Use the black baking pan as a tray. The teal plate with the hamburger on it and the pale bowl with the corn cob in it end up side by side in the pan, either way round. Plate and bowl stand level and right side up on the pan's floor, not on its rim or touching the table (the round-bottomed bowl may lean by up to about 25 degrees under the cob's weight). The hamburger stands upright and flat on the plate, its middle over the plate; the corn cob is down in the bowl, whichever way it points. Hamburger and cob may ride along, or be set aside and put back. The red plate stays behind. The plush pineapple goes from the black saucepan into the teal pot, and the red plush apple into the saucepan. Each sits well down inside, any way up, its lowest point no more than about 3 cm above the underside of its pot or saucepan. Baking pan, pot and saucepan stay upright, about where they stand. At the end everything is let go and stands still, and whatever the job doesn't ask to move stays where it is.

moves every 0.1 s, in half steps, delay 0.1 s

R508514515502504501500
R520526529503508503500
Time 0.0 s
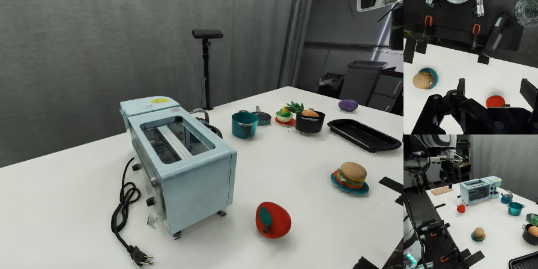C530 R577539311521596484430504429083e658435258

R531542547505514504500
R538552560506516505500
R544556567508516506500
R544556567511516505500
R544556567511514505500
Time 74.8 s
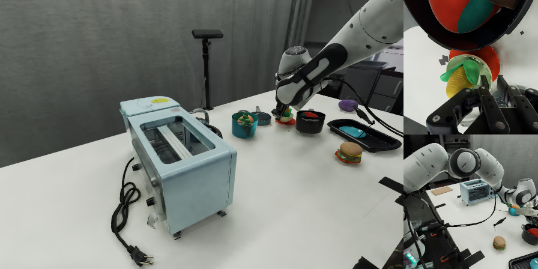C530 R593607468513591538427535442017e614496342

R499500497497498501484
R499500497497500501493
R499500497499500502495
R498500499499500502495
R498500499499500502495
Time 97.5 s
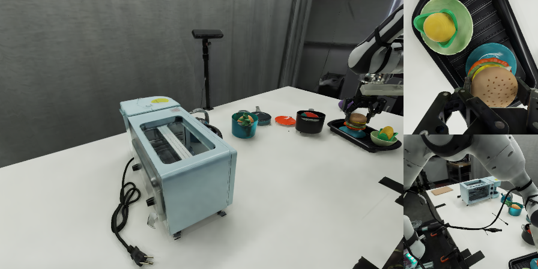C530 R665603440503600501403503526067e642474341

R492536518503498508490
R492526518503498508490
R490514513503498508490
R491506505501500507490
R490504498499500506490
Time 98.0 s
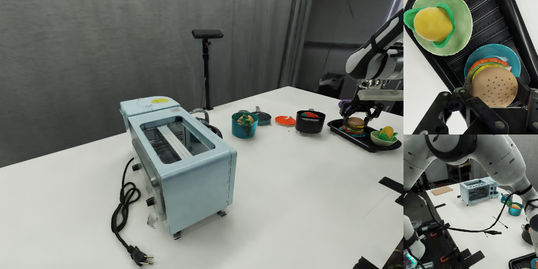C530 R665606441503600500403503525067e642476343

R490502493499500506490
R490502493499500506490
R490502493499500506490
R490502493499500506490
R490502493499500506490
R490502493497500505490
R493502492
R494502493
R496502494
R496502494
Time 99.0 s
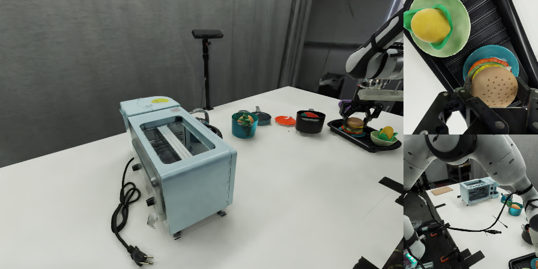C530 R664606440501600500403501526067e642476343

R497502497
hold
hold
hold
hold
R500500500500500500517
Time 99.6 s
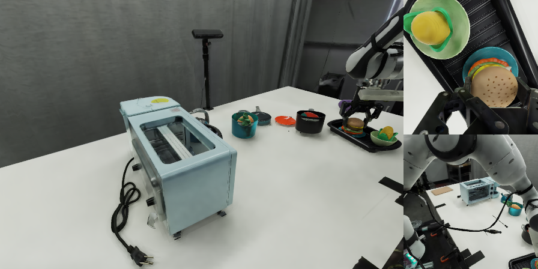C530 R664606440500600499403500525067e642476343

R500500500502500501517
R500500500502500501517
R501498503502500501511
R506494507
R507494508
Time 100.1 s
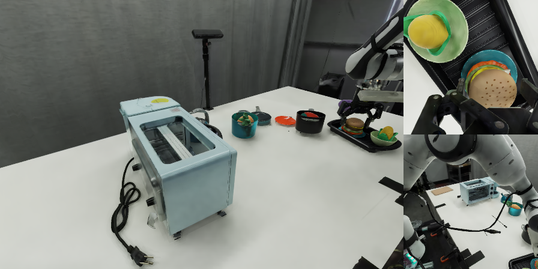C530 R663607439500600499403500525083e643476343

R505494509
R503494508
R501496507
R500498504
hold
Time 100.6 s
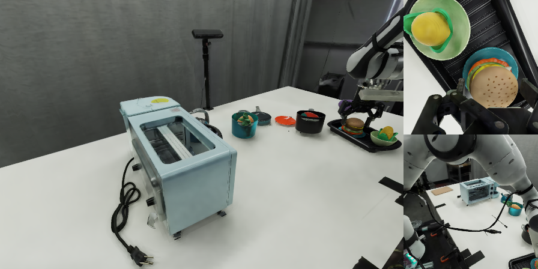C530 R664606440500600500403500525083e643475342

hold
R501476489496500498500
R501450478495500497500
R500428480
R501412478495500497500
R504410478497498497500
R505416476
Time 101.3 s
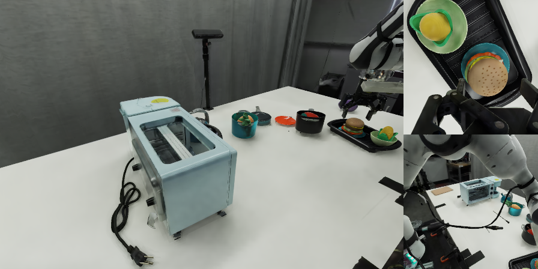C530 R663597441498600501403498526083e643471340

R506420463496500494500
R505424452494500493500
R505430447494500493500
R506436445494500495500
R506456454492502494500
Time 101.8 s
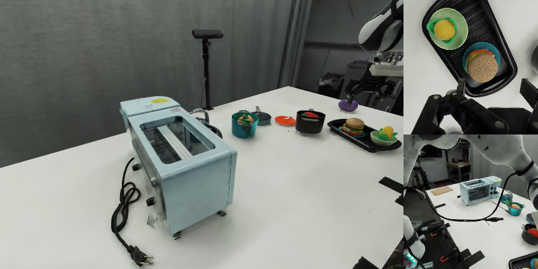C530 R663582439497600503403497524083e643463333

R507476461492502494500
R510492469493502492500
R509500476493502492500
R510502478493502492500
R511500481494504493500
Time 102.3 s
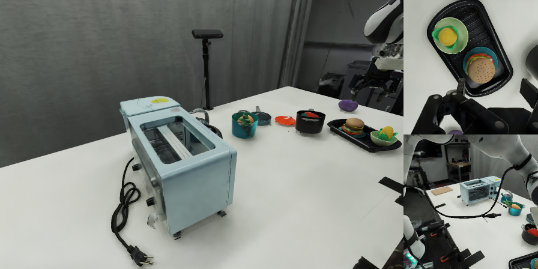C530 R662578436497600502403497524083e644459330

R507498485496504494500
R504496491
R501496494
R501496498
R501498498
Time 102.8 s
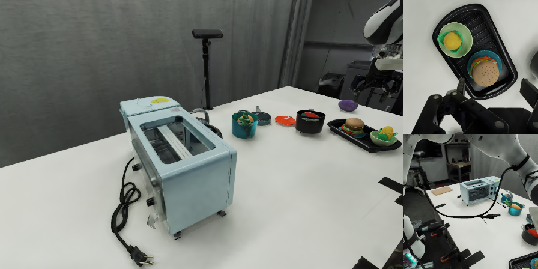C530 R663578434500600500403500525083e643458329

hold
hold
hold
hold
hold
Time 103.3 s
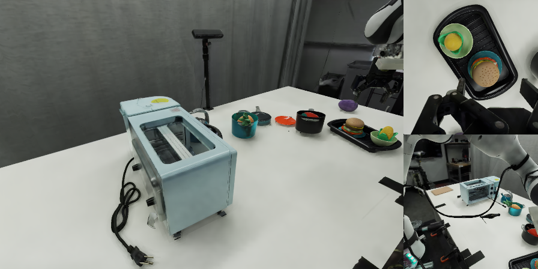C530 R663578433500600500403500526083e643458329

hold
hold
hold
hold
hold
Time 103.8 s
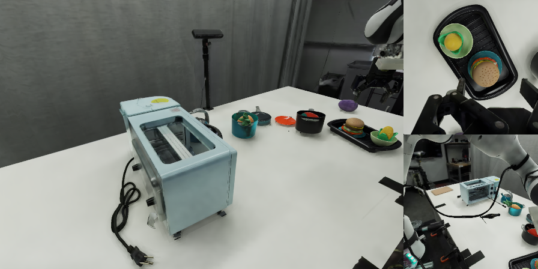C530 R663578433500600500403500526083e643458329

hold
hold
hold
hold
hold
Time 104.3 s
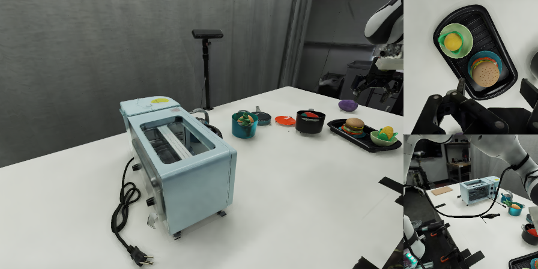C530 R663578433500600500403500526083e643458329

done
